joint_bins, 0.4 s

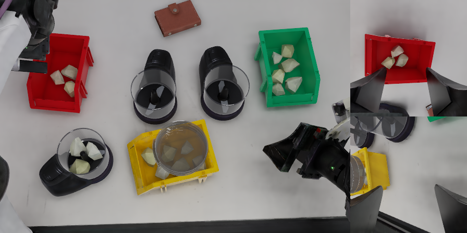R joints 3 39 20 -19 -24 25, 218 -212 105, 70 44 -56, 6 -82 -56, 85. L joints -10 109 103 -72 -36 -102, 412 308 182, 24 56 -79, 96 1 29, 65. Camera -1 13 868, 36 0 -93, -1 -100 0

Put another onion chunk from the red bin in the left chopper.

128 128 128 128 128 128 255 128 141 128 130 128 127 194
